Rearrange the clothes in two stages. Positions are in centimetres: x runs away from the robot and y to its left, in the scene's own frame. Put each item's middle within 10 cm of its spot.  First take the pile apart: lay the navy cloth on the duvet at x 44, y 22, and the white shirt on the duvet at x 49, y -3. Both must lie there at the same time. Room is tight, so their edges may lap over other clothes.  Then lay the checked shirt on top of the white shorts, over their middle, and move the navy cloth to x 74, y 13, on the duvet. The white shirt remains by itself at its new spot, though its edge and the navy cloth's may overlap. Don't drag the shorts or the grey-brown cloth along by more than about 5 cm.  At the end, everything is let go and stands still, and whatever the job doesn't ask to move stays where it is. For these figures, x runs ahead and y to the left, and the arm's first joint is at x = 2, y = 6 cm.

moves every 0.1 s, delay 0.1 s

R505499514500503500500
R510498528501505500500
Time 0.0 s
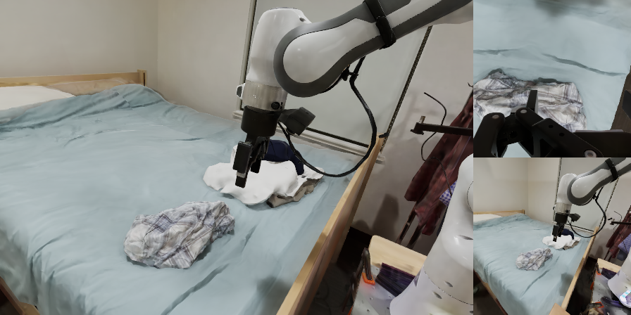C524 R514575383495600495460494409088e618463340

R510498528501505500500
R513496536501506500500
R514495540502506500500
R516494547502507500500
R512494538502505500500
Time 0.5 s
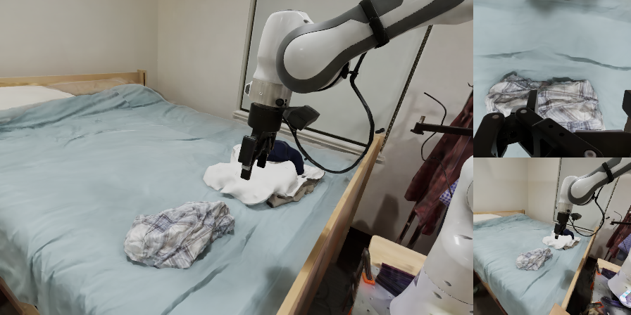C524 R519575394494600496451494413088e619463341

R511494540502505500500
R512494542502505500500
R513494548502506500500
R510495540502504499500
R511495542502505499500
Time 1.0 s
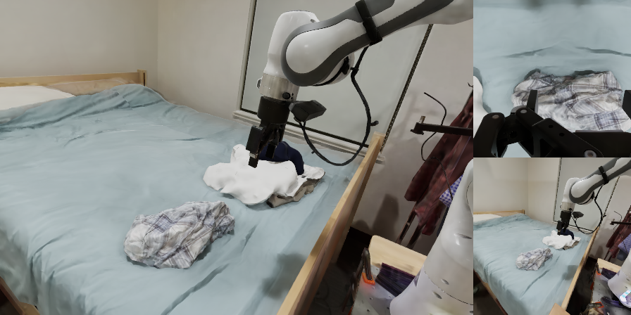C524 R524574406493600497444494417088e619463342

R511495543502505499500
R513495549502506499500
R511495540502505499500
R511495542502505499500
R512495544502505499500
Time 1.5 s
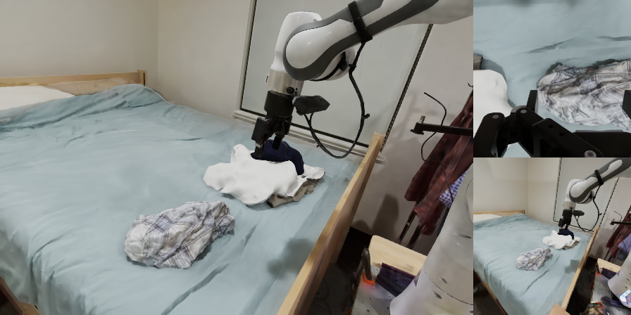C524 R529573421492600500437495423088e617463345

R514495549502506499500
R511496541502504499500
R512496543501505499500
R513495544501505499500
R515494550502506499500
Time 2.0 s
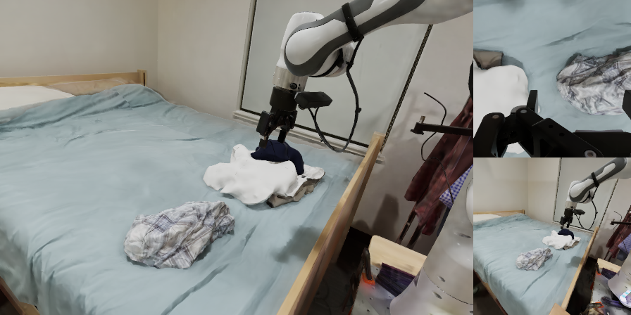C524 R534571434492600502430495429088e614464349

R512495541501504498500
R512496542501505498500
R513496544501505498500
R516495549501506498500
R513496540501505498500
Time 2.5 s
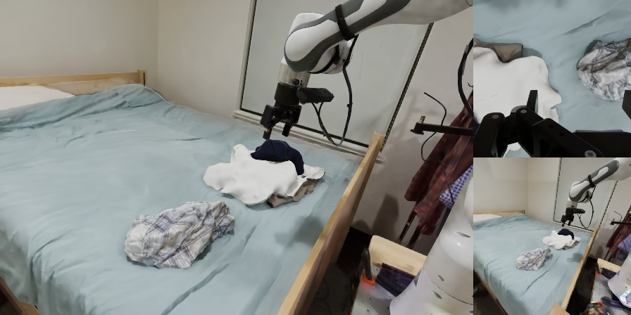C524 R539570448492600504424496435088e611464354

R514495541500505498500
R514495542500505498500
R516494547500506498500
R513495537500505499500
R513496538499505499500
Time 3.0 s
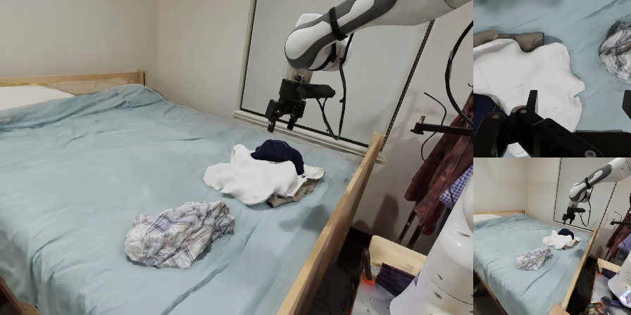C524 R545569462492599508419498442088e607466359

R513495540499506499500
R514494545498507499500
R511495536498505499500
R511496538498506499500
R511496540498506500500
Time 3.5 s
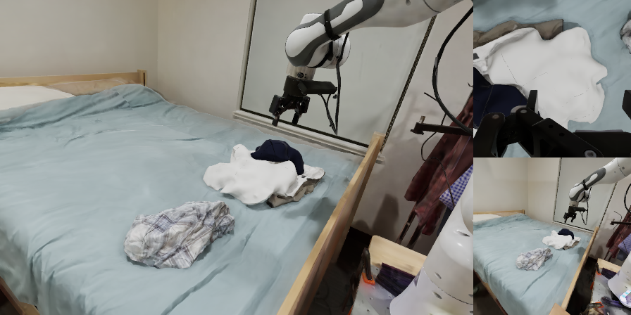C524 R549568474493599509414499448088e604468365

R514495545498507500500
R511495537498505500500
R512495538498505500500
R511495540498506500500
R514494546498507500500
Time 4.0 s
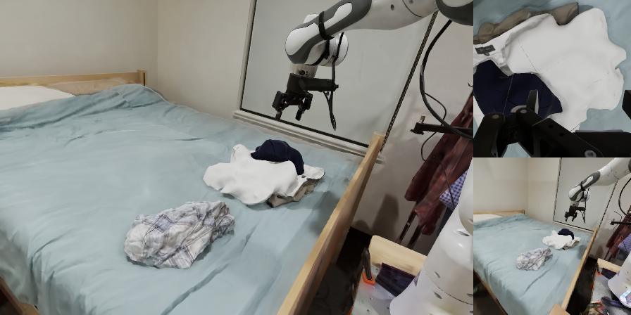C524 R555567488494599511410499457088e600471373

R511496537498505499500
R511496539498505499500
R511496541498506500500
R513495547499507500500
R511496538499506500500
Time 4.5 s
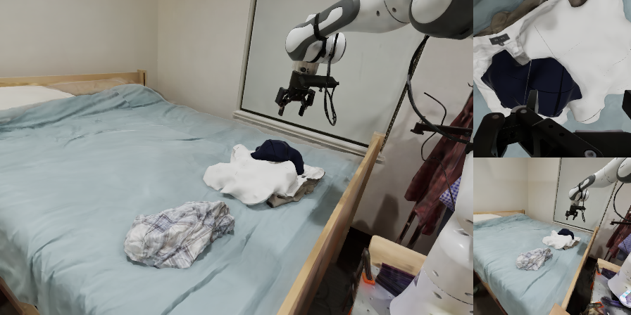C524 R560565502494599512407499464088e597476381

R511497538498506500500
R509497535498506500500
R508496535498506500500
R508496533499506500500
R506496528498505500500
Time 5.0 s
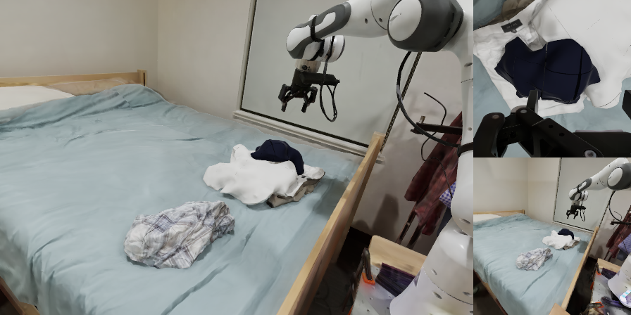C524 R564565514495599514404499470088e595482389

R505497523498505500500
R503497520498505500500
R503497517498504500500
R503497515498504500500
R503497514498504500500
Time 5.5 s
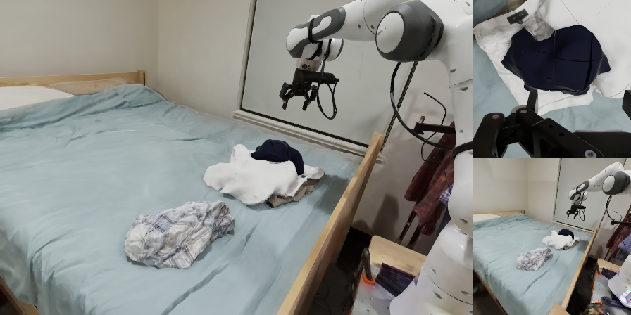C524 R566564520496599514404499474088e594486393

R503497513499504500500
R503497512499503500500
R502498509498503500500
R501498506498502501500
R500498504498502501500
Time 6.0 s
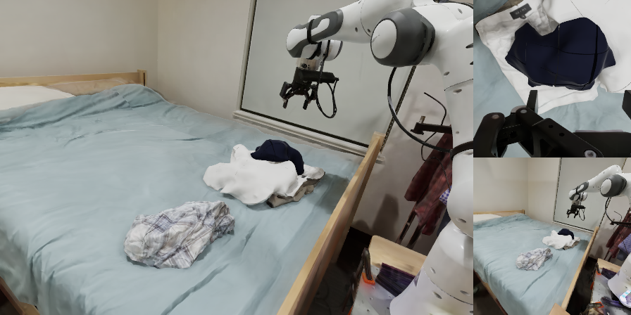C524 R567564523496599514403500475088e594488396

R500498503
R500498502
R500498502
R500498502
R500499502
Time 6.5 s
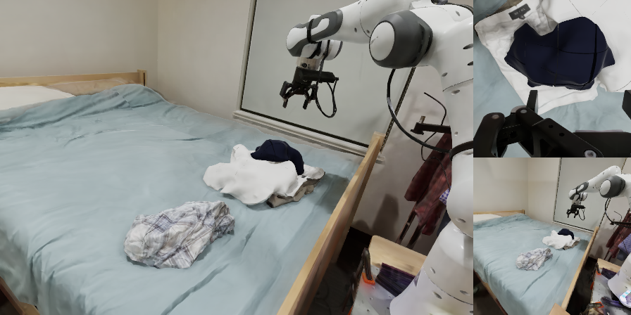C524 R567564523496599513403499476088e594489397

hold
hold
hold
hold
hold
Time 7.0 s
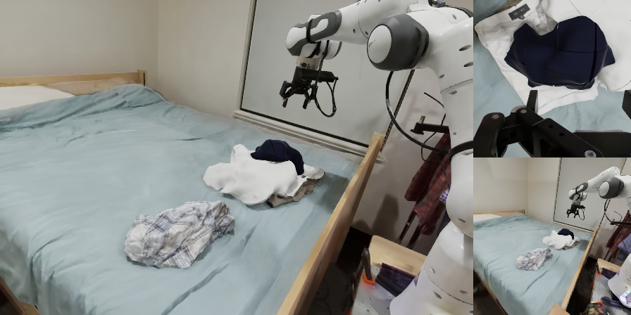C524 R567564524496599513403499477088e593491398

hold
R498512501
R494526502
R491539504
R488548507502500500500
R487550508503499500500
R486550507504499500500
R485549506504499501500
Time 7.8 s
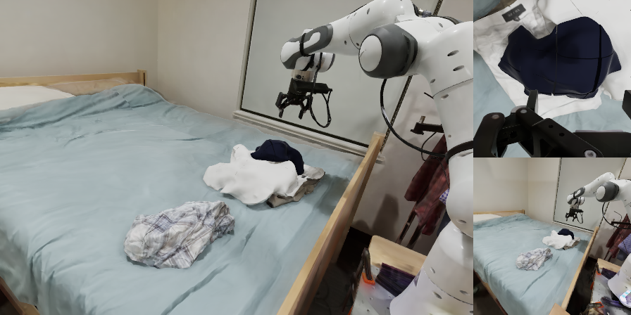C524 R565577526496599511403499477088e591495401

R485546505504499501500
R486546505504500501500
R486547505504499501500
R486546505503499501500
R488547505503499501500
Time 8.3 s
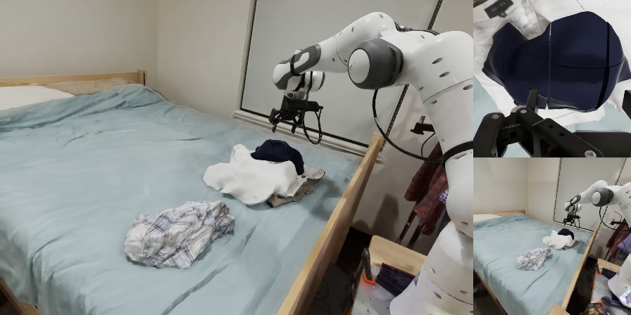C524 R560597528496599513403499477088e588502405

R489547507503500501500
R490542508503500501500
R491543510503500501500
R492544512503499501500
R493538513504499501500
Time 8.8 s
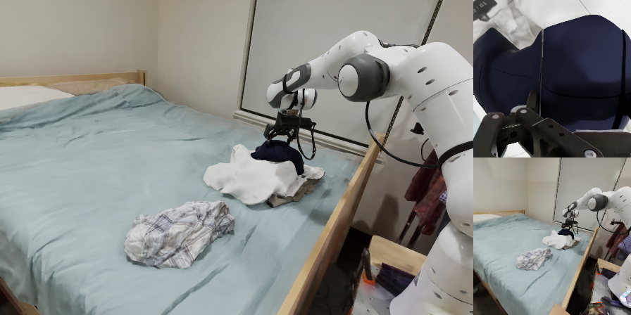C524 R558612528496599513403499477088e586509409

R494532513504499501500
R495525512503500502500
R495522510503500502500
R495521508
R495521506
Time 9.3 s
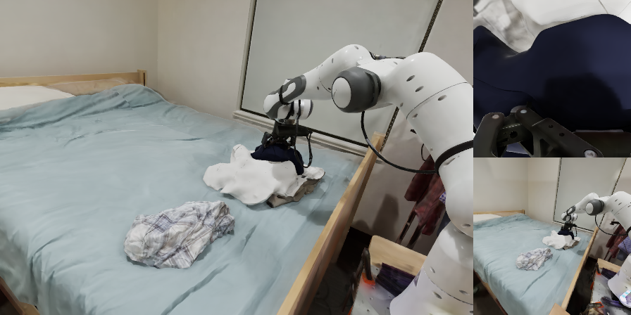C524 R558621531497599514403500477088e585516411

R495519505
R496517504
R496516503502499502460
R497515503502499502460
R497515503502499502460
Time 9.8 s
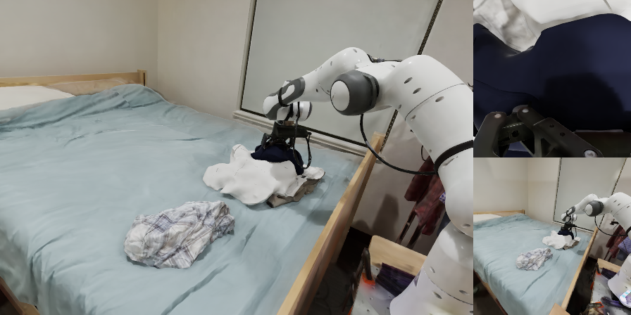C524 R558622532497599515403500477080e585518412

R496516501501499502460
R494518498501499501460
R494519498501499501460
R494519498501499501460
R494519498501499501460
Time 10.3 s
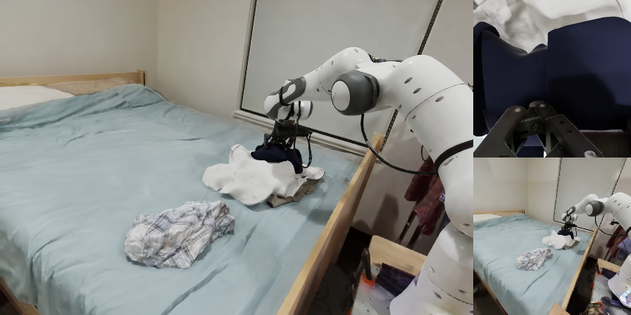C524 R558621533496599515403500477061e586518412

R494519498
R494519498
R494519498
R494519498
R494515498
R494511498
R494502498
R493493498
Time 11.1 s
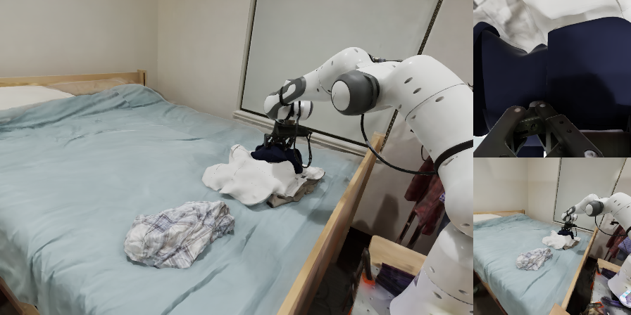C524 R558621533496599515403500477061e586517412

R494479497
R494465497
R494446496
R495432495
R497421494
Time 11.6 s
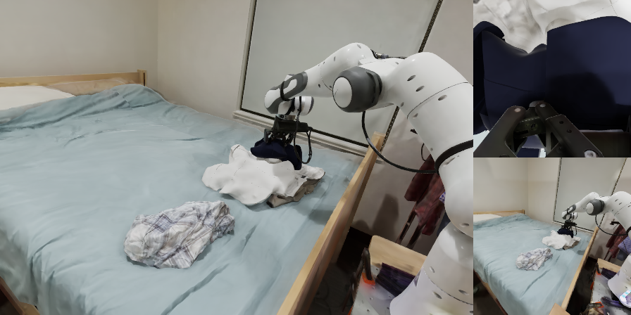C524 R556611534494599516403498477061e587514411

R500416494
R503414494
R504415494
R504427495
R503438496
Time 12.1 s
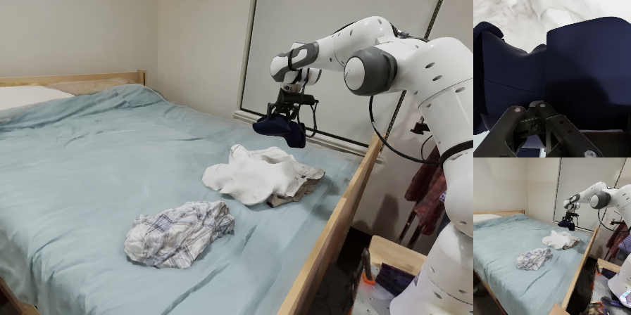C524 R556581533493599515403496477061e589504407

R503462497
R504480498500500497490
R504493499500500497490
R505497500501500497490
R505497501501500497490
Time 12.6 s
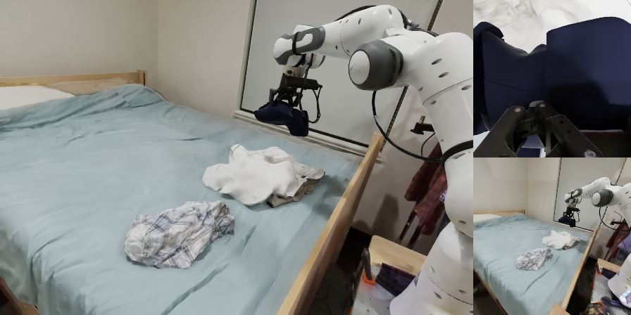C524 R555572532493599515403496477061e590502406

R505497501501500497490
R503497501
R501497501
R500497500
R499498499
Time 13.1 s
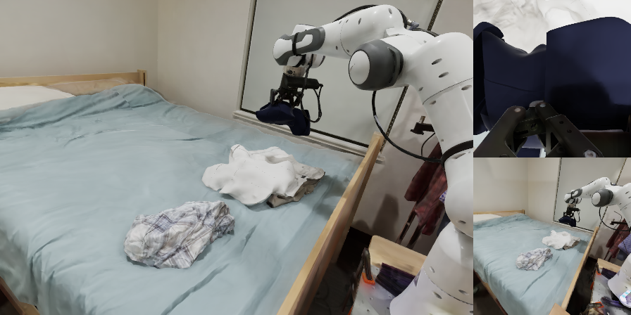C524 R557572532495599515403499477061e590502406

hold
R499500498
R499500498
R499500499
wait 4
R494499485
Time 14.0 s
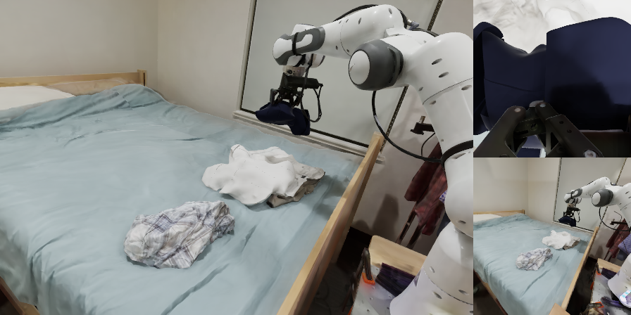C524 R556572532495599515403499477061e590501405

R489500471
R489500470
R487499462
R488500458500500500490
R489501452
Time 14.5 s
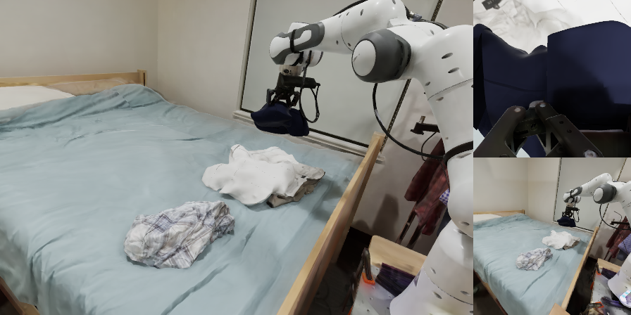C524 R551571524496599514403499476061e588495400

R493502460
R493502458
R494502456501500501490
R492503451
R495502459
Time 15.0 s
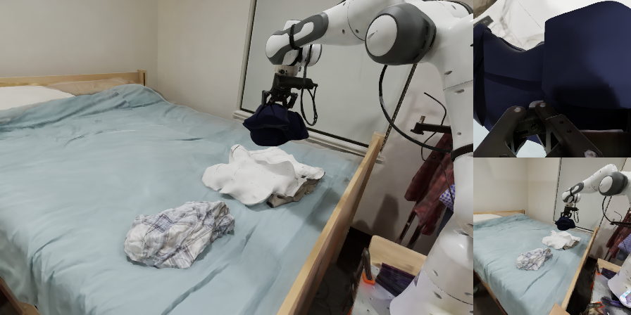C524 R545571510497599512403500476061e588486390

R493502457501501501490
R493502456
R491503452501501501490
R494502460
R493502459501500501490
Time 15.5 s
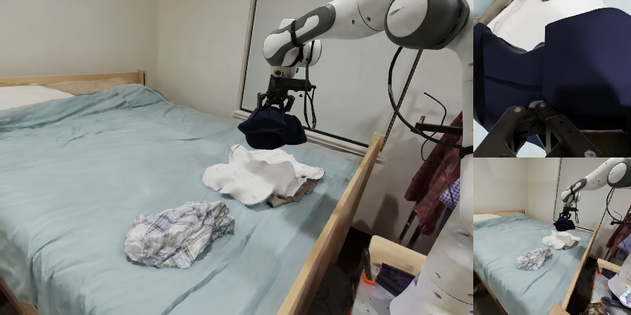C524 R540571497497599511403500476061e590480382

R493502457
R491502453501500501490
R492502461
R491502459
R490502458501500502490
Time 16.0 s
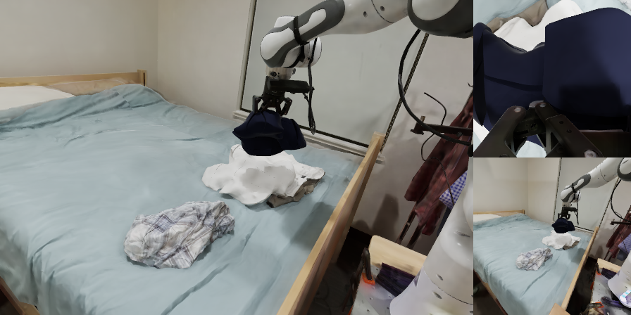C524 R536571483498600509403501476061e592474374

R489503453
R491502461
R491502459501500502490
R490502458
R489503454500501502490
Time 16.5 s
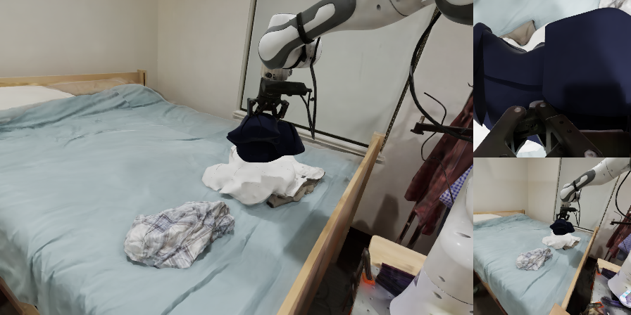C524 R530571469499600508403501476061e595471368

R491503462
R490502460
R490502459
R488502454501500502490
R491503462
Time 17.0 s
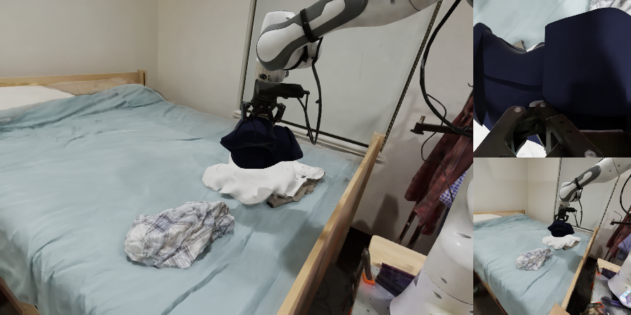C524 R525571455499600507403501476061e598468362

R490503460
R490503459500500502490
R488503455
R491503463
R491502461
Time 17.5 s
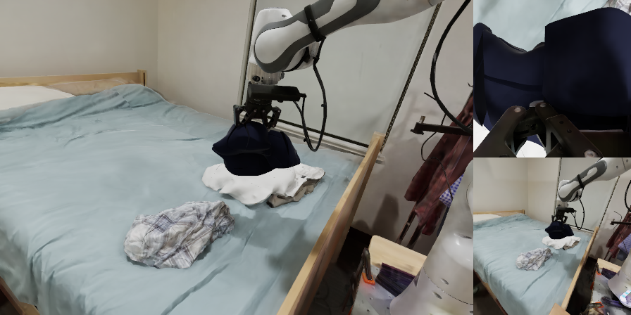C524 R519571441500600506403501476061e601466357

R491502459500500502490
R489503454
R491503462
R491503461500500501490
R491503459
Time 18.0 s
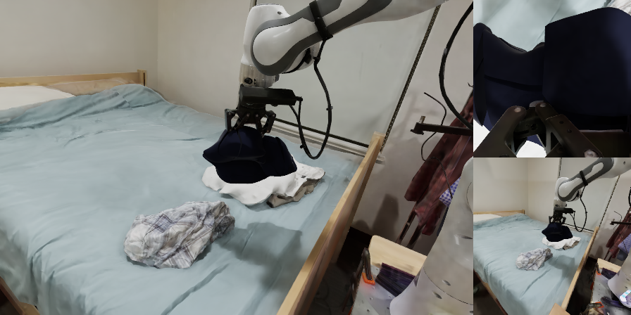C524 R513571426500600505403501476061e604465353

R489503455499500501490
R493503462
R493502461
R493502459
R491502454498501501490
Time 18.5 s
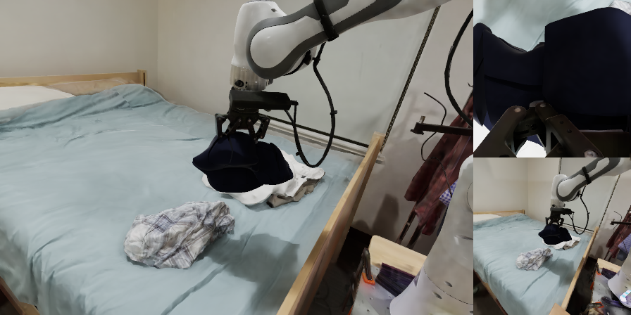C524 R508571412500600505403501475061e605465350

R493502461
R493502459
R493502457497501500490
R491503452497501500490
R494503459497501500490
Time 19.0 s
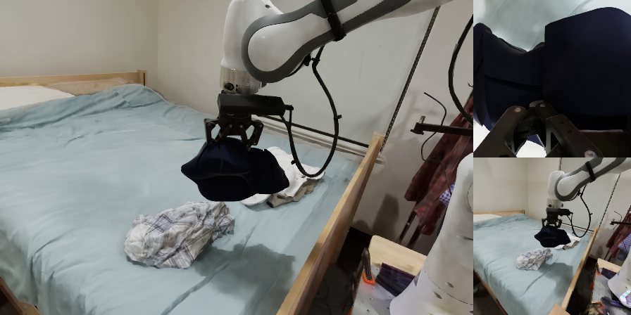C524 R503571400500600505403501475061e605464348

R493505458496501501490
R493507457495501500490
R491510452495501500490
R494509460495501500490
R493518462496501500490
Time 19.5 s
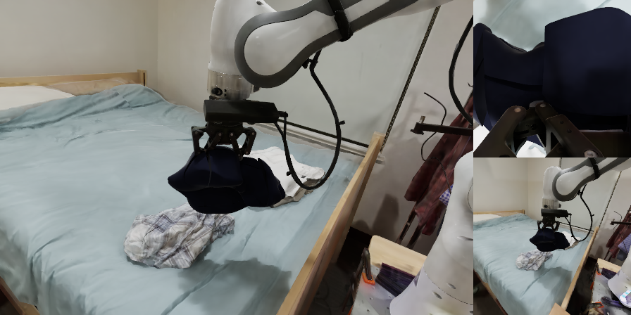C524 R498572386500600504403501475061e604464346

R493527465496501500490
R492531467496501501490
R491541472497501502490
R491547477497502502490
R493547482497502502490
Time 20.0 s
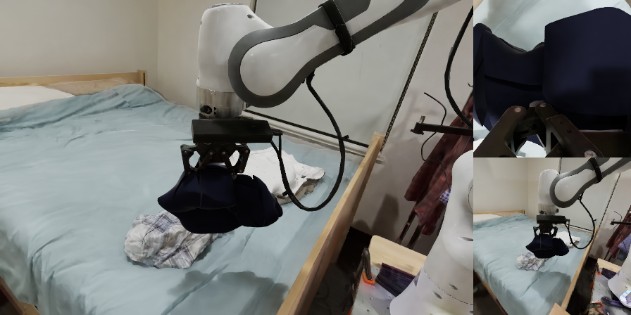C524 R495581374501600502403502475061e600465346

R496551488498502502490
R497552493498501502490
R498549495
R499551497
R500552498
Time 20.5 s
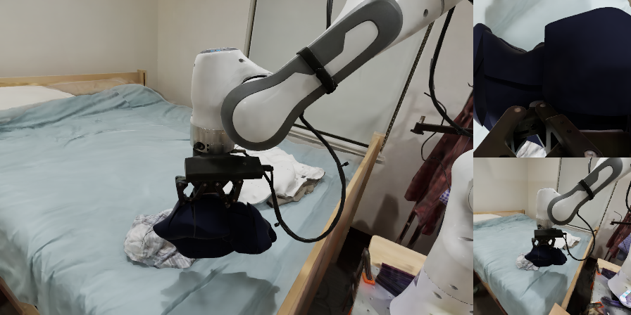C524 R494596371501600501403502475061e592468349

R500549499
R502548495
R503546491
R506536481
R508528472
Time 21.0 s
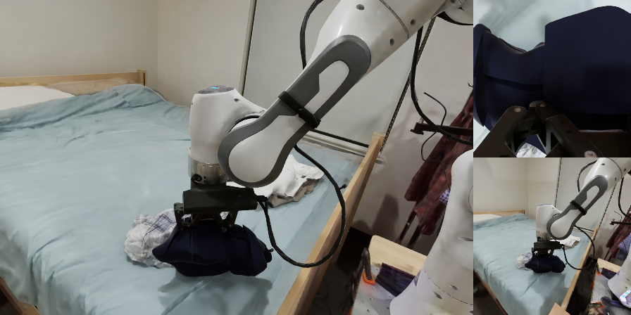C524 R494611370501600500403501475061e583471351

R510524468
R511522468
R510518477
R510518482
R509518487
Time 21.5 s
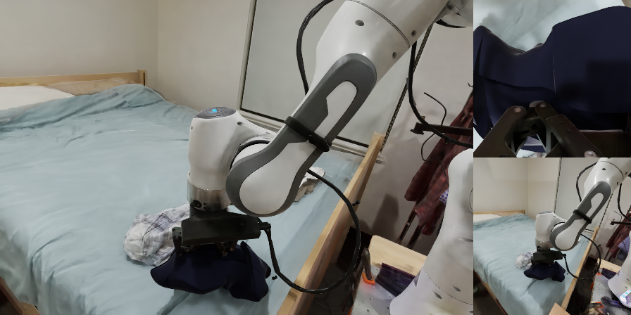C524 R495618359501600500403501475061e580473350

R509519488
R508517491
R508516491
R508516493
R508516494
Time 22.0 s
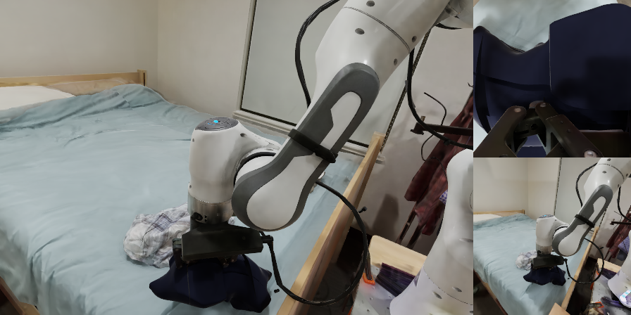C524 R497621354501600500403501475061e578473349

R507516494
R507515494
R506514493
R506511495
R506510497
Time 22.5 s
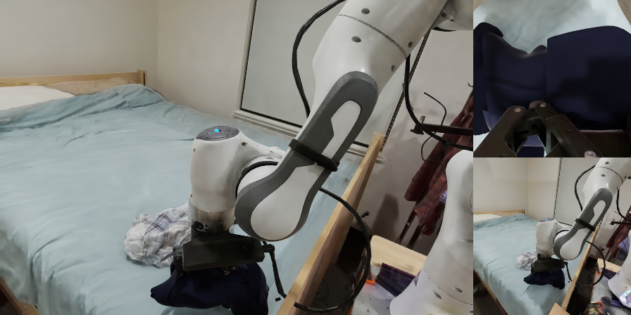C524 R497624352501600501403501475061e577474349

R506509498
R506508499
R505508499
R505507500
R505506501
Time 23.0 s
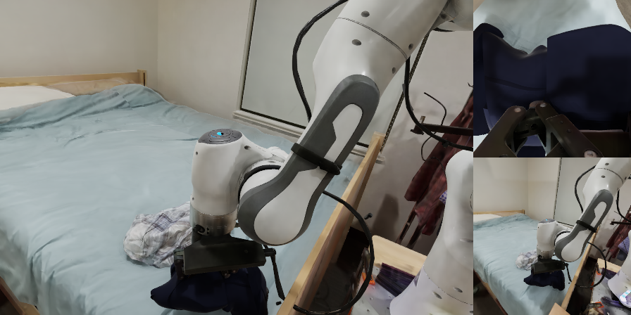C524 R498625351500600500403500475061e577474348

R504505502
R504504502
R503504502
R503504503500501499527
R503504503500501499527
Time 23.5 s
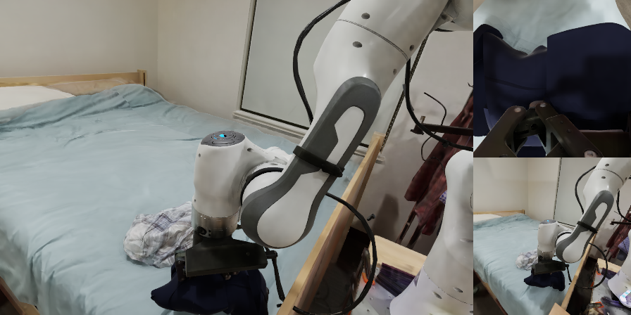C524 R498625351499600500403499475061e577474348

R503504503500501499527
R502503503500500499520
R501502503500500500512
hold
hold
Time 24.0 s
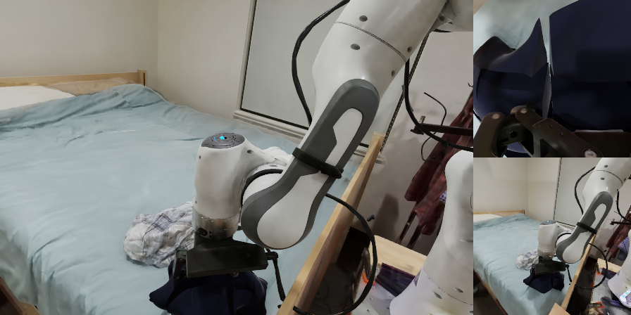C524 R499626352500600500403500476087e576475348

hold
hold
hold
hold
hold
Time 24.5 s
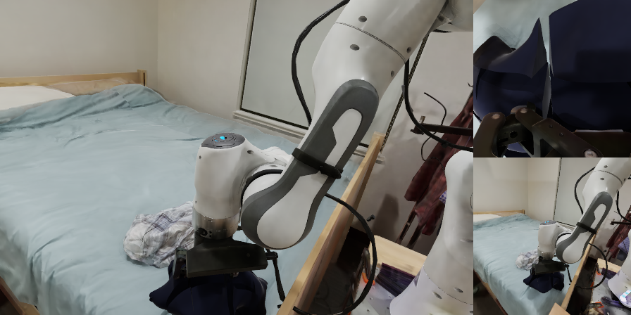C524 R499626352500600500403500476087e576475348

hold
R500484500
R500469500
R501448502
R504430504
R506415506
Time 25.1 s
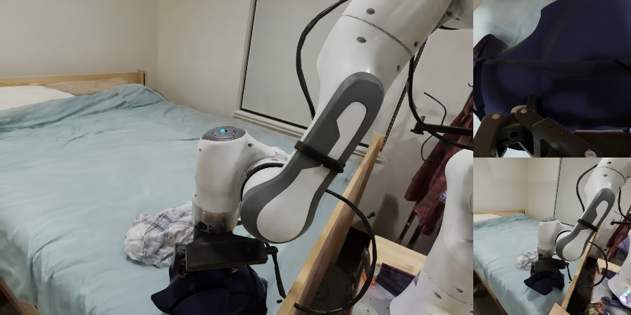C524 R498619353499600501403499476087e582472347

R508408509
R509429506
R511432513
R513434519
R516438536498499498500
